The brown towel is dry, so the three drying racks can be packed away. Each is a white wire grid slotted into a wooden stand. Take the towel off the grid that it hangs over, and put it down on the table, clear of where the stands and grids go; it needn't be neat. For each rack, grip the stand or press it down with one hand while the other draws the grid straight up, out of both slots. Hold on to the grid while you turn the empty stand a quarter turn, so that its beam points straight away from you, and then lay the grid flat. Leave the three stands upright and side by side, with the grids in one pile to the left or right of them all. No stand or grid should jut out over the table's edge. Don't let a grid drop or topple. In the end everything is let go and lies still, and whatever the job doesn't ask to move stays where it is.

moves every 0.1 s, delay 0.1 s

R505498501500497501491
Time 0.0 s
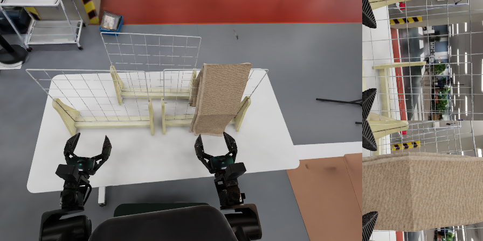C564 R541674327485504599598509515095e557652179 L428679327506506600600505493095e440655180

R510496502500495502491
R522490504500490504484e548497508
R529486506500486506487e565494514
R535484508501483504483
R534485508500483505488
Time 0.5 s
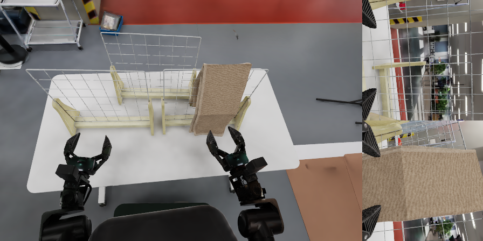C564 R549670328466502594593518533078e574651183 L428679327506506600600505493095e440655180

R525491506500491502493
R523490507500491503489
R523488506500485507491
R532483511501484505489
R529485512500483505493e534489539
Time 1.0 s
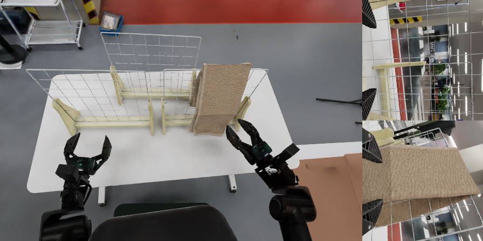C564 R561664331442497582578527556061e590647193 L428679327506506600600505493095e440655180

R524484513500483505500
R520485514499483505500
R512485515499483505500
R509484516500483505500
R505487514500486504500
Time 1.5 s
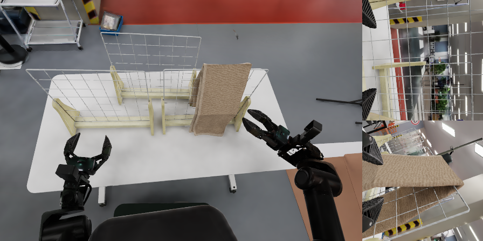C564 R569656335419491558552535578056e603642214 L428679327506506600600505493095e440655180

R504490513500490502500
R501495507500495501500
R501498504
hold
hold
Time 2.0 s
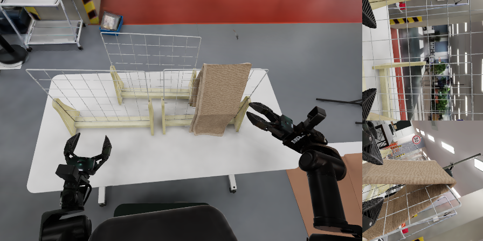C564 R571653339413488548542536583056e605640227 L428679327506506600600505493095e440655180

hold
R496500501500497500500
R494501502500495500500
R488500505500491500500
R482500507500488500500
R479499508500492500500
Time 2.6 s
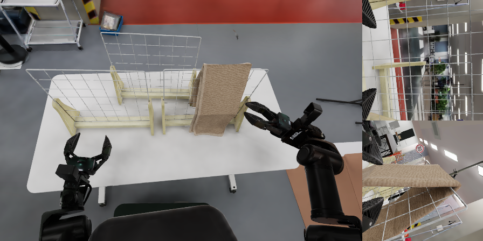C564 R567653339409488539533537587056e604639233 L428679327506506600600505493095e440655180

R481498507
R484500503500499500500
R487500501
R489501501
R491501501
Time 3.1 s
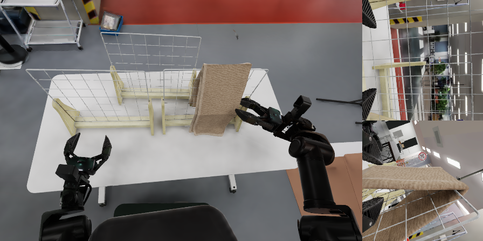C564 R559653342407488534528536589056e601639238 L428679327506506600600505493095e440655180

R492501500
R492501500
R492501500
R494501500500499500460
R496501500500499500460
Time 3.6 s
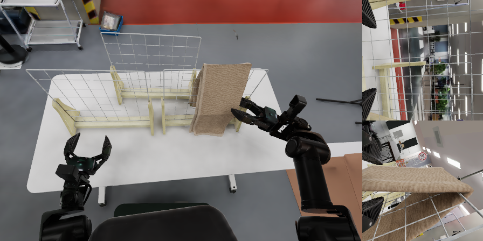C564 R556653342407488534528536589052e600640238 L428679327506506600600505493095e440655180

R498500501500500500460
R499500500500500500471
R499500500500500500483
R499500500500500500490
R499500500500500500491
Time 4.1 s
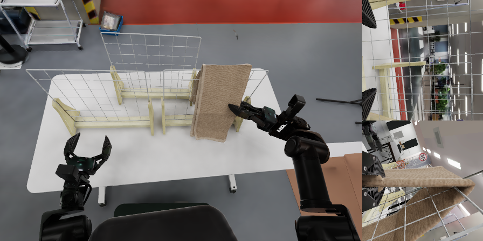C564 R555653342407488534527536589010e600640238 L428679327506506600600505493095e440655180

R500500500500500500491
hold
hold
hold
R500493501
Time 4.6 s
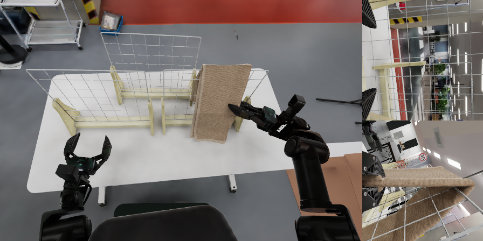C564 R555653342407488534527536589010e600640238 L428679327506506600600505493095e440655180

R500487502
R502471503
R503460504
R505452505
R504450505
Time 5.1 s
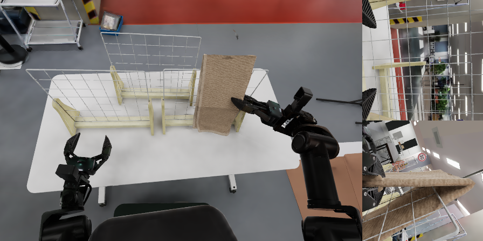C564 R555642343407488534527538589010e604637237 L428679327506506600600505493095e440655180

R509446504503502499491
R513445502504503499491
R518445500505505499491
R521445499505506498491
R523444498505506498491
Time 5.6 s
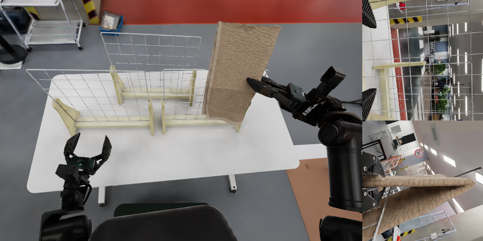C564 R561616345408488538533534588010e611630236 L428679327506506600600505493095e440655180

R523443498505506498491
R523444498505507498491
R523443498505507498491
R523442498505506499491
R523441498506506499491
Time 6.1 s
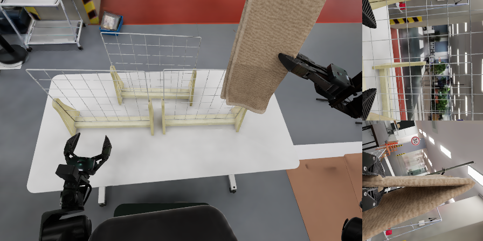C564 R572589344413488548544527586010e617620234 L428679327506506600600505493095e440655180

R523442499506507498491
R523442499505507498491
R521447498505506499491
R519453498505505499491e504481507
R512471499503503499491e502489506
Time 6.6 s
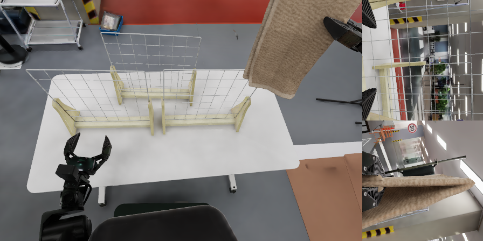C564 R583563343418487556553519582010e622610236 L428679327506506600600505493095e440655180

R507482499
R503494500
R501497500
R500498499
R500498499
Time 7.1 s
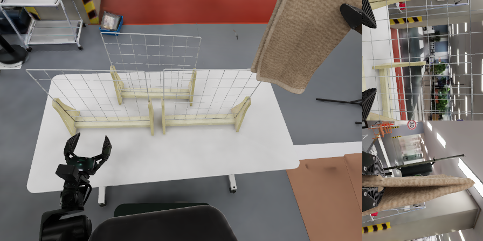C564 R585557343419486557555518582010e622607237 L428679327506506600600505493095e440655180

R501498499
R501497499
R500498499
hold
hold
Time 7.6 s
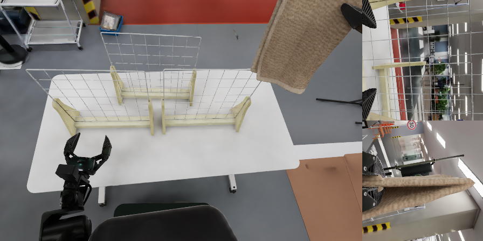C564 R585557343419486557555517582010e622606237 L428679327506506600600505493095e440655180

hold
hold
hold
hold
hold
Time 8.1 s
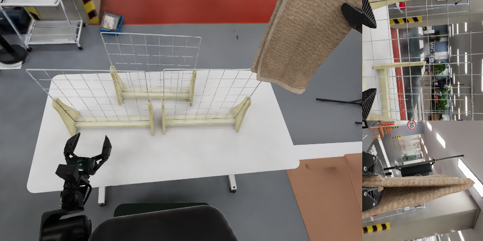C564 R585557343419486557555517582010e622607237 L428679327506506600600505493095e440655180

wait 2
R505498494501502500491
R509497487501503500491
R514497477502505499491
R518498471503506498491
R520498470503507498491
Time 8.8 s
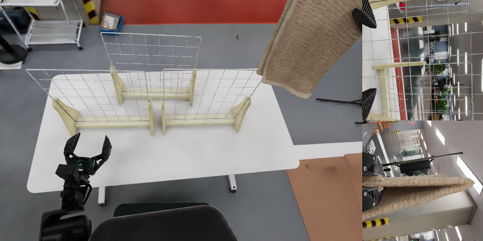C564 R589556336422485561559515579010e622610232 L428679327506506600600505493095e440655180

R520502471503507498491
R521506472503507498491
R522508471503507498491
R514505481502505499491
R514510485501505499491
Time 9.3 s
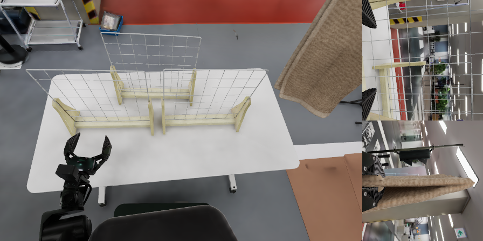C564 R599558322430484569569509572010e620620224 L428679327506506600600505493095e440655180

R518519483501506498491
R522523480502507499491
R513514487501504499491
R512517491501504499491
R515524491502506498491
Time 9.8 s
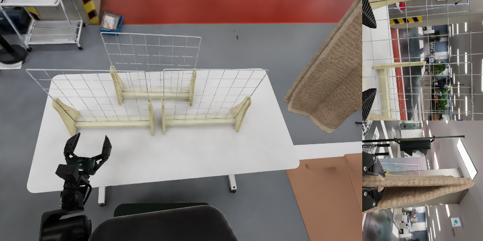C564 R607565315436484575575506565010e615629217 L428679327506506600600505493095e440655180

R519532490501507499491
R512520493500504499491
R511521495500504500491
R513527495501505499491
R516535495500506500491
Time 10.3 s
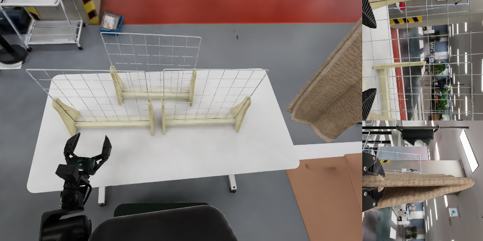C564 R615577311443483581582502558010e609636210 L428679327506506600600505493095e440655180

R510523497500504500491
R510523497500504500491
R512528497501506499491
R513536497500507500491
R507524498500504500491
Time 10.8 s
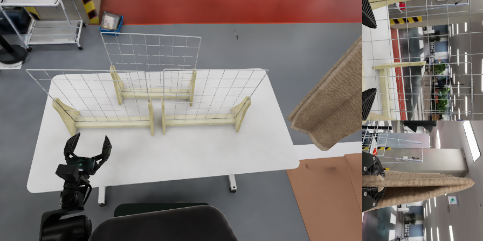C564 R622592309452483586587501548010e600644204 L428679327506506600600505493095e440655180

R506524498500504500491
R509530498500507499491
R510537498499508500491
R506524499499505500491
R505525499500505501491
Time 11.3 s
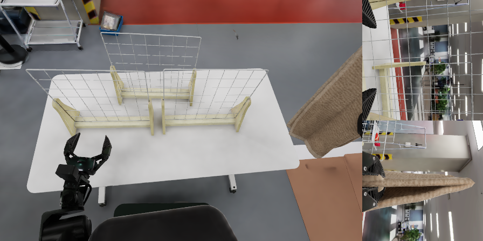C564 R627606308462483591592500538010e590650199 L428679327506506600600505493095e440655180

R507531499500508500491
R507539498499509501491e475508486
R503525499500506500491e486502486
R503528499499506501491
R503533499499508500491
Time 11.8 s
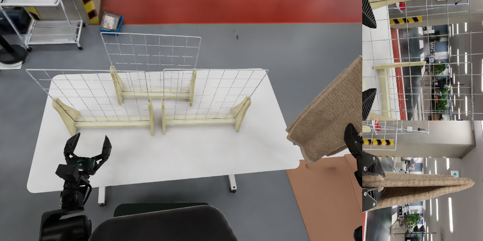C564 R630619307475482595597499525010e581653194 L428679327506506600600505493095e440655180

R504539499499510501491
R502525499500506501491e488499487
R500525499500506501491e491497483
R500534499499509500491
R499542499499510501491
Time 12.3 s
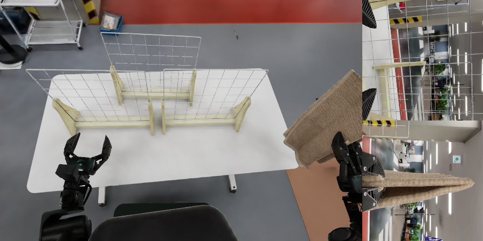C564 R633634306490482598600499510010e572654189 L428679327506506600600505493095e440655180

R498525500500506501491e494497487
R490521500500504500491e496493481
R480530499498504498491
R480530499499504501491
R474520499500502500491e498489478
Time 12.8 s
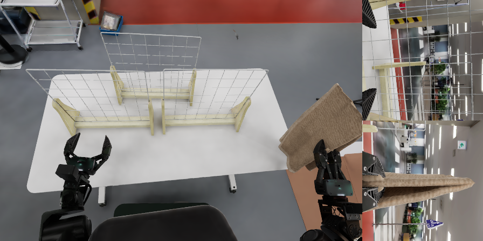C564 R629648305503482598600498497010e563654184 L428679327506506600600505493095e440655180

R467517498500501497491e502486474
R461519498499499497491
R461518498499499496491
R462514498500499494491e500490485
R461514497500499493491e502491486
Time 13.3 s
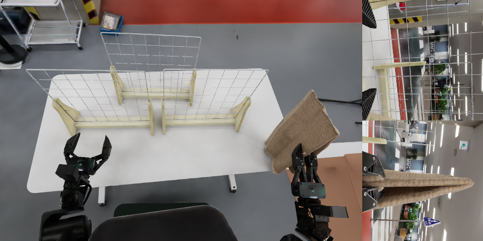C564 R614654304505481598599491494010e561650175 L428679327506506600600505493095e440655180

R476511498499499496491
R476512498499499495491
R469514497499499491491e502495494
R463517496499499490491e503494493
R462520496499499488491
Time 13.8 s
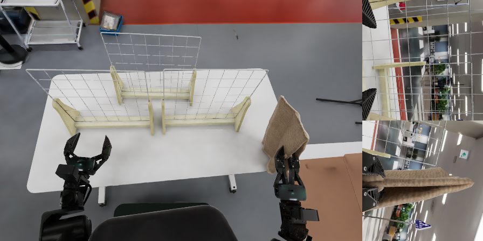C564 R599657302502479598597477493010e561647171 L428679327506506600600505493095e440655180

R464522496500499488491
R473517497500500490491e503499499
R475517497501500487491e507500501
R470522496501498483491
R481516498500499491491
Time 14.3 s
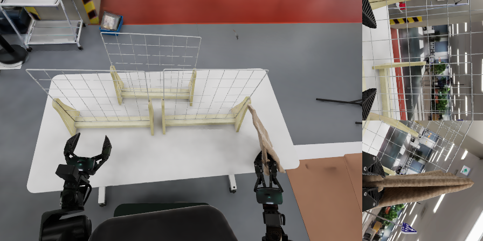C564 R583666300495478597588453494010e561647171 L428679327506506600600505493095e440655180

R485514498501500490491
R477519497502500483491e508501503
R474524497501499482491e507501503
R472524496501498482491
R478525497502499482491
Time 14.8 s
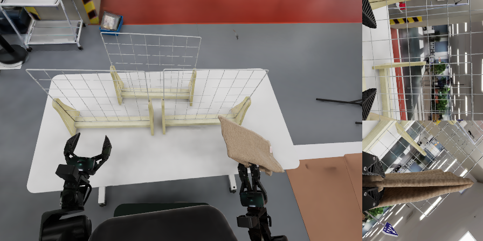C564 R571676298488478597572431493010e561648173 L428679327506506600600505493095e440655180

R484525498502500482491e509501504
R488526499502500481491e516499502
R484528497502499481491
R484528497502499481491
R486526499502500483491e512500503
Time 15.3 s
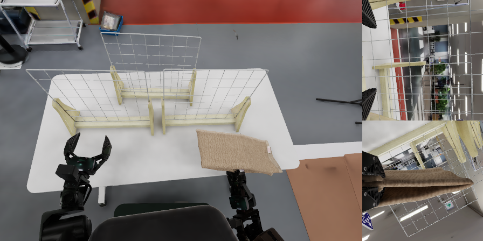C564 R563689297480480596543410490010e563649175 L428679327506506600600505493095e440655180

R492516500501500490491e517497501
R488515497500498491491
R489516497501499490491
R491515499501500491491e512499503
R493512500501500493491e516498503
